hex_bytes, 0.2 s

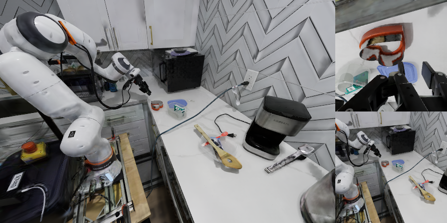R -154 408 845, 57 82 -2, 1 1 100, 32. Camera 515, -1 57 82, 100 2 0

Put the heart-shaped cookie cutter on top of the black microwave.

80C81B80B7FA7ED803A16
